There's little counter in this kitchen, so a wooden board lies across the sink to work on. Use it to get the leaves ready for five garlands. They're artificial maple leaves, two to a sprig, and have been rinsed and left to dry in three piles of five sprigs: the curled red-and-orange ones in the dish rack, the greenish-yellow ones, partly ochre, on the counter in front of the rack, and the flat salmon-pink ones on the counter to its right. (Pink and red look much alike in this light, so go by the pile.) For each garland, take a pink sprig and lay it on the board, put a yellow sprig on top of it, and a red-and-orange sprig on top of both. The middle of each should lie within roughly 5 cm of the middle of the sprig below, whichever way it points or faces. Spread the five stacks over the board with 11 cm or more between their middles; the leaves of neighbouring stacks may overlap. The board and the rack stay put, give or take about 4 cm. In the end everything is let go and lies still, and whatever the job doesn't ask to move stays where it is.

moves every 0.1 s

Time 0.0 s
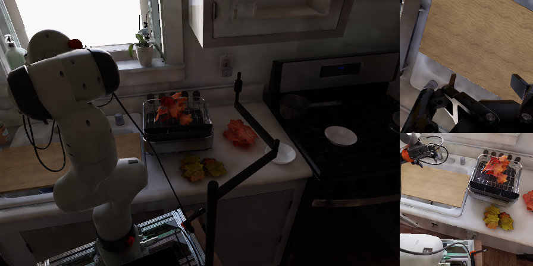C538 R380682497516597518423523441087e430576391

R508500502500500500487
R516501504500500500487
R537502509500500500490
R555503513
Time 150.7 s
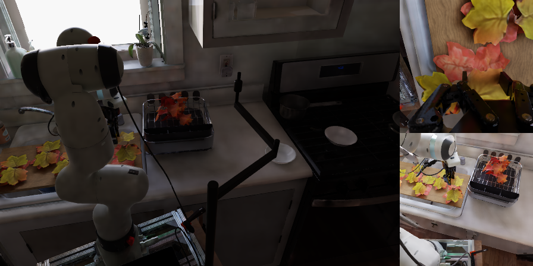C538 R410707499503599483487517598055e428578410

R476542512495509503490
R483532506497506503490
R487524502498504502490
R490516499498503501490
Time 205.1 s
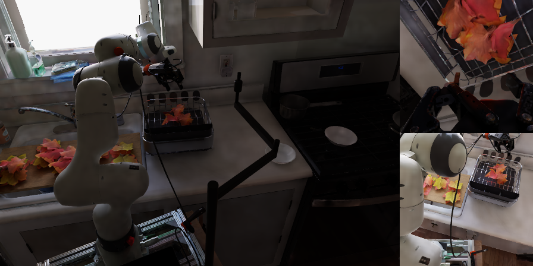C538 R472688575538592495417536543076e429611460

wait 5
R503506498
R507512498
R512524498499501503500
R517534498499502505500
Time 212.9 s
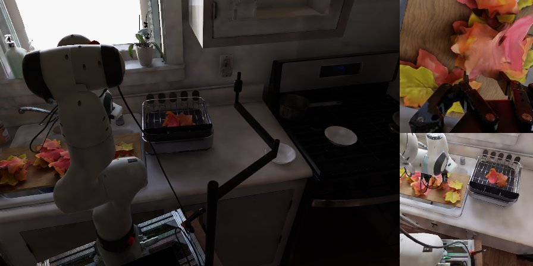C538 R397713503490599508444488582051e428577409

R503508516501502500515
R503508516501502500515
R503508515501502499515
R503506513500501499507
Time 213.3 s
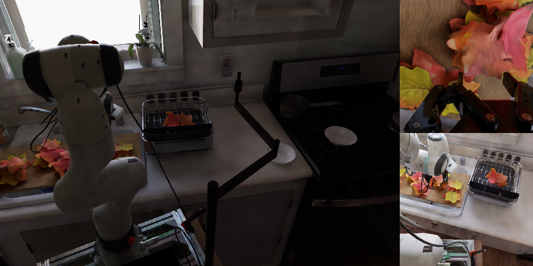C538 R397715505491599509445488583066e427578411

R503501510
R502497506
R501495502
R501495499
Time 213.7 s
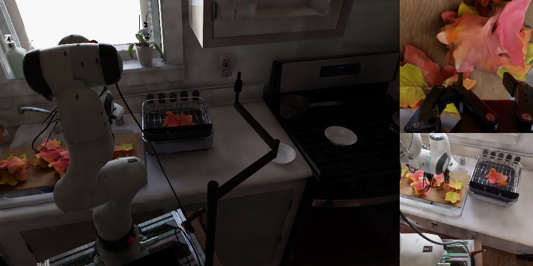C538 R398716508491599509446487583066e426579414

R501496496
R501497495
R501497495
R501497495
R501497496
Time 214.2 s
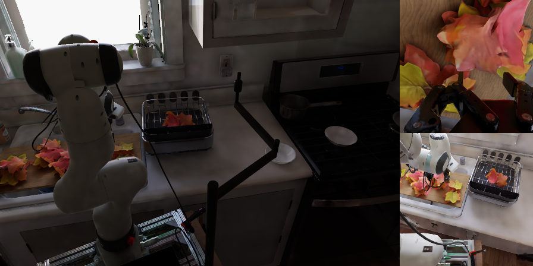C538 R398715508491599509446488583066e426579413

R500498496
R500499497
R500500497
R500501498
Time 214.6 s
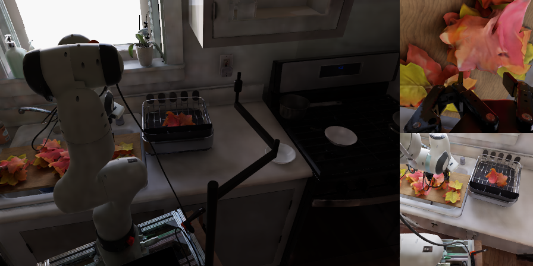C538 R398715507491599509446488583066e426578412

hold
hold
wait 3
R500494500
R501488500
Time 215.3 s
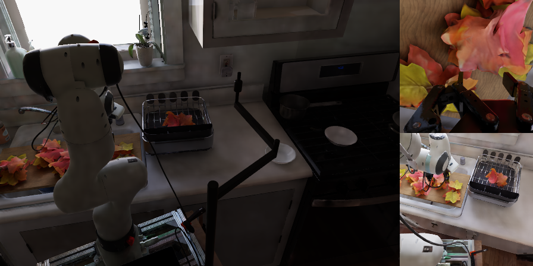C538 R398714507491599509446488583066e427578411

R503475499
R505464498
R513456501501499499500
R520453506501498498500
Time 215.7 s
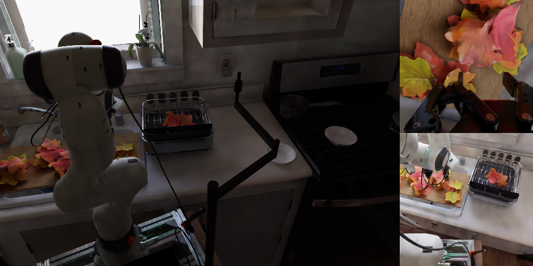C538 R399706506490599509444487582066e430577406

R532455513501495497510
R541460519501491496510
R552467527501486495507
R558474533501482494500
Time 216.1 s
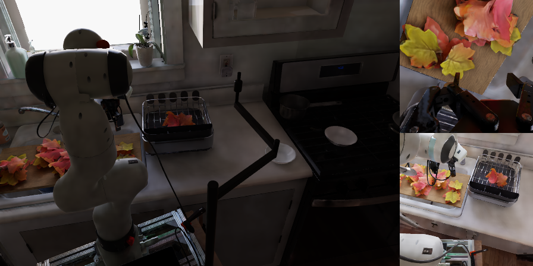C538 R410693511491599510436486576076e435576400

R564481539500479493500
R566485543500478492500
R569492547499477491500
R570498551499476491500
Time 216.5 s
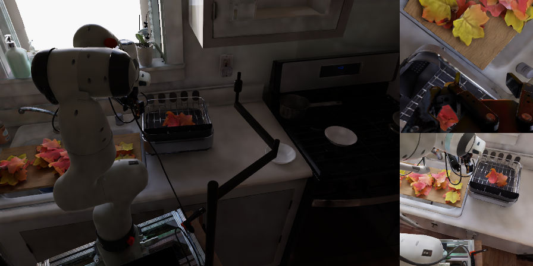C538 R429687521493599511421488560075e436577403

R572503553499475490500
R572507556498475491500
R572509558498475491500
R572510560498475492500
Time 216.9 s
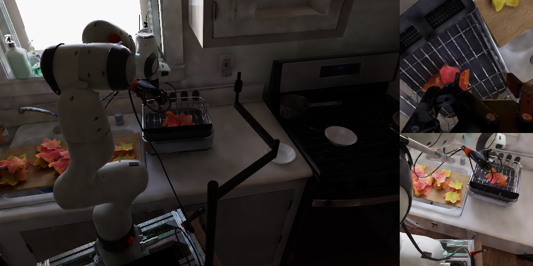C538 R451686533498599511408494538075e434579416

R571510560497477492500
R570510559497479493500
R560510554497484494500
R551509549498489496500
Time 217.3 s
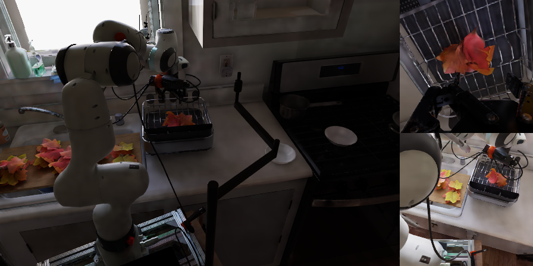C538 R469687544501600510402499520075e434584429

R537509540498493497500
R526508532498496498500
R514507524498498498500
R506506518
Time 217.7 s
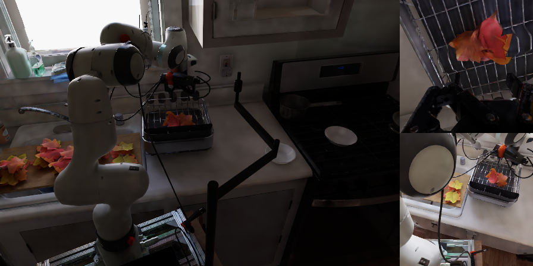C538 R480688552503600509401502515075e436590438

R501505514
R500505511
R499505510
R500506509
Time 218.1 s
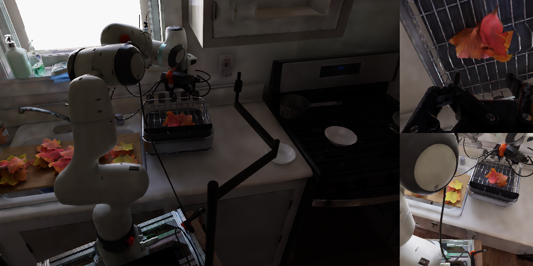C538 R480688554503600508401502515075e435591440

R500505506
R500503504
hold
hold
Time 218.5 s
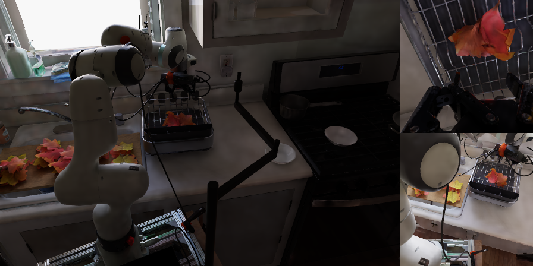C538 R480690556504600507401503514075e435593442

R500498498
R500498498
R500499497
R500499497
R500499497
R500499497
R499499497
R499499498
R502503494502500500500
R505508491503500500500
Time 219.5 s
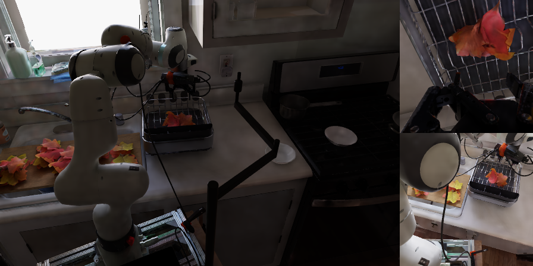C538 R480690555504600508401503515075e435592442

R509516488508501499500
R512521487512501498500
R511526487515502499500
R508528487515502500500
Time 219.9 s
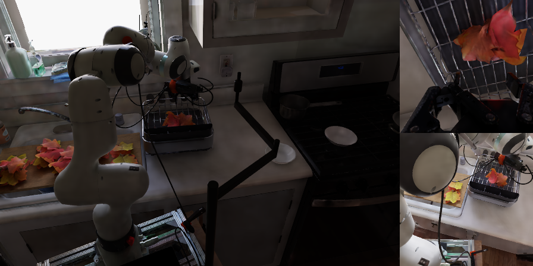C538 R484696553505598517401502517075e436590439

R504529492513501502500
R501530497511501504500
R499528503507500503500
R501526507505500501500
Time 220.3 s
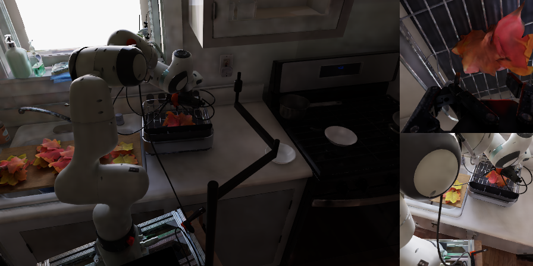C538 R484704550500597526402496518075e437590439

R502523510503500499500
R502521511
R503516510
R504510509
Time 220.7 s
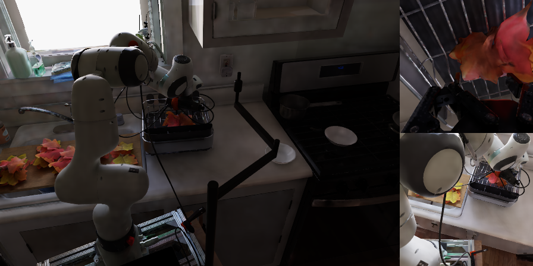C538 R484709551500596526402495518075e438591441

R505506508
R505504508
R504503508
R504503508
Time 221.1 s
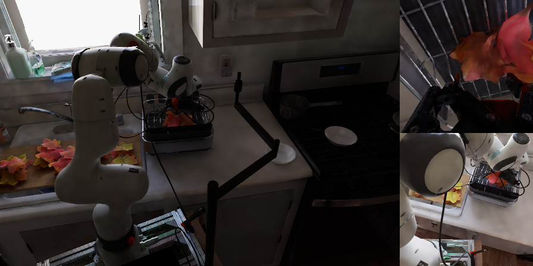C538 R484709552500596527402495518075e438592441

R503504507501499499467
R503504506501499499467
R502502504500500499470
R501501503500500500479
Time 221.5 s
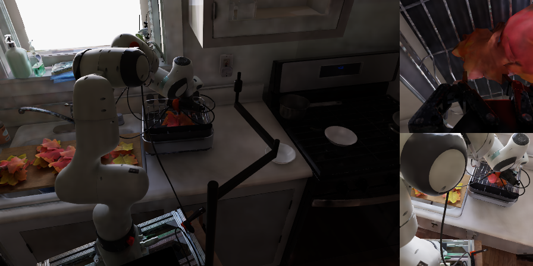C538 R485710553501596528402496517054e438593442

R500499501500500500488
R500500500500500500490
R499500499500500500490
R499500499500500500490
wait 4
R500494499
R500489499
R498477497
R495466495499499500490
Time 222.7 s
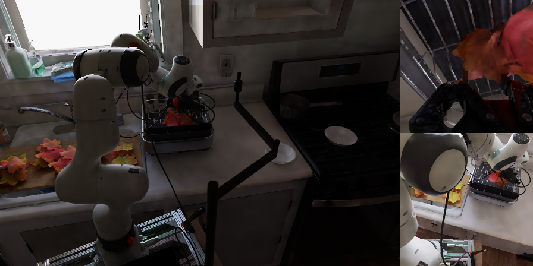C538 R485708554501596529401496517053e438592442

R486453488498495499490
R478445480496491498490
R466444472495484495490
R458447463494479494490
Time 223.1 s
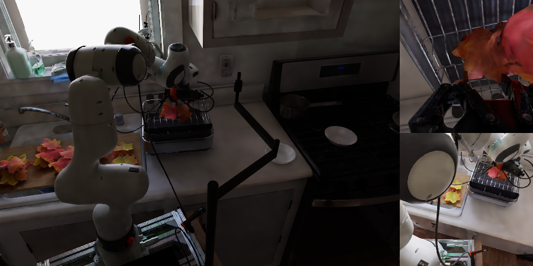C538 R480694554502596528400500505053e437587434

R451455455494473492490
R447461451494468490490
R445468447495464489490
R443473445495462488490
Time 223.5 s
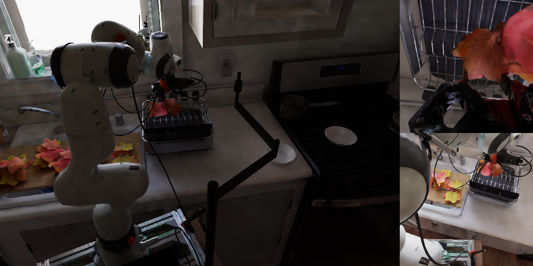C538 R464683545503597525404510473053e435581420

R441480444496461488490
R441485443496461487490
R441491442496461487490
R441496442496461487490
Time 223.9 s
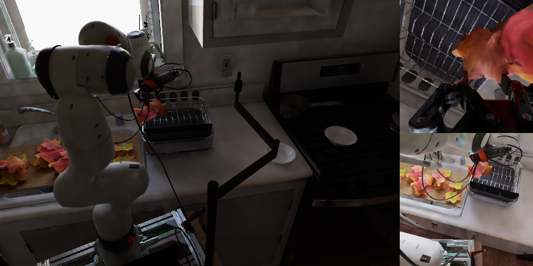C538 R446679533506597524424520438053e435577405

R443502442495461486490
R444506443495460486490
R447511445495461486490
R450515447495461487490
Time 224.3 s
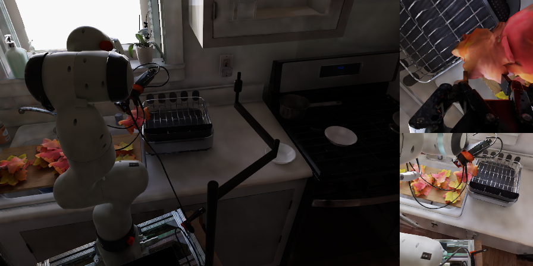C538 R427682520509597523458525413053e436576395

R456521449495462487490
R460526452496463488490
R465533457497466489490
R468538461498469490490
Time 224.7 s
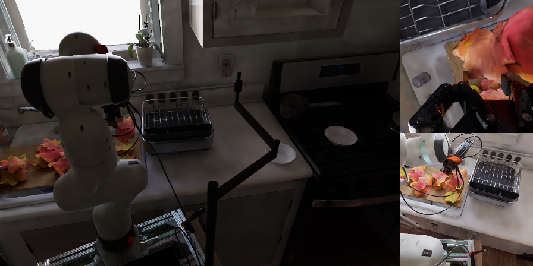C538 R413691507512597521495522403053e436576391

R475543467499475493490
R481546473499481494490
R489543482500487496490
R494540489500492497490
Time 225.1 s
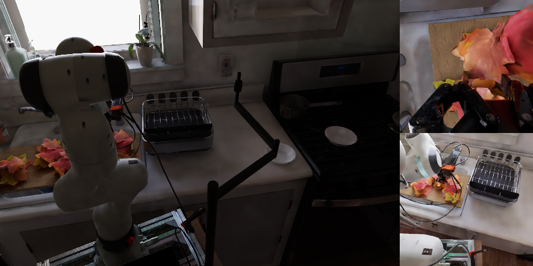C538 R406703499513597522515520403053e434576394

R497532495500496499490
R500526499
R502519501
R503514501
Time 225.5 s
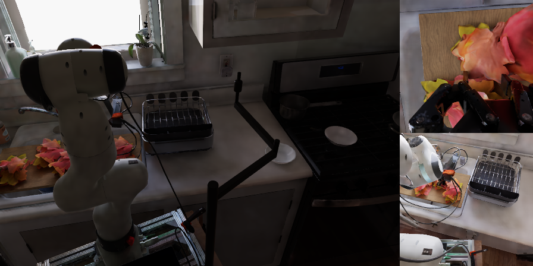C538 R405711498512597522519519404053e432576399

R504509501
R504504501
R504501501
R504500501
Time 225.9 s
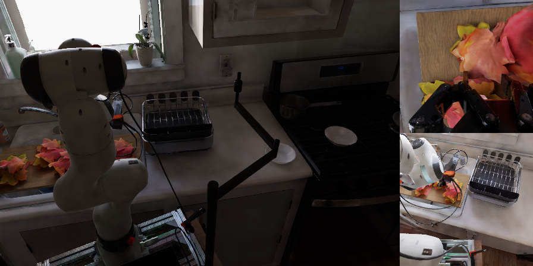C538 R405713498512597521519519404053e431576401

R504500501502501499514
R504500500502501499514
R503500500502501499514
R502500499501501500506
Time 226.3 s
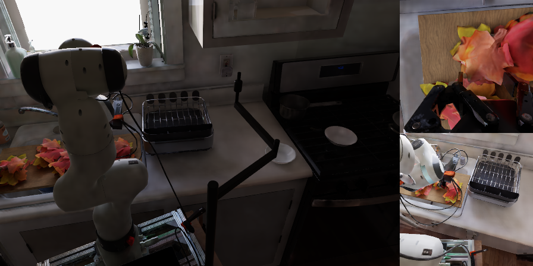C538 R406713499513596523518520404067e431576401

hold
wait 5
R499493498
R498487496
R496474493
